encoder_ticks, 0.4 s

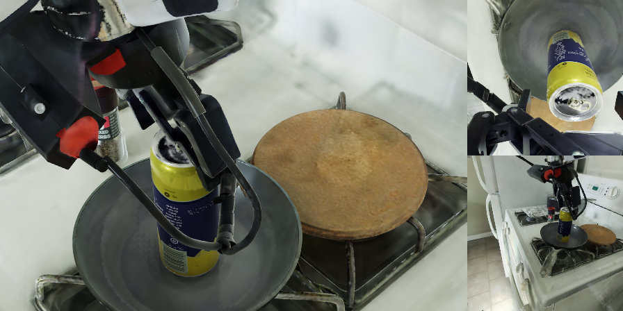R joints -4 -10 -3 -127 -5 132 10, 555 -78 184, 25 -8 -97, 26 97 -1, 88. Camera 234 -371 597, 57 43 -69, 60 -80 0
1997,1933,2018,605,1996,3550,2162,88

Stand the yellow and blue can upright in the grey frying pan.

2003,1875,2019,632,2004,3468,2159,88
